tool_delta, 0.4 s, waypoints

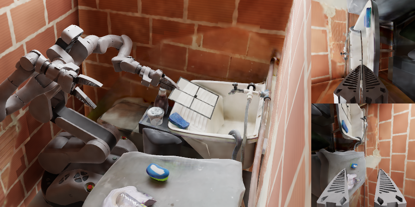R -256 796 1221, 87 35 -34, 32 -94 -15, 119. L 126 1049 1689, 89 32 -33, -29 95 11, 4. Camera 1088, 0 56 83, 100 0 0

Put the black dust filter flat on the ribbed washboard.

L500518491501500499496
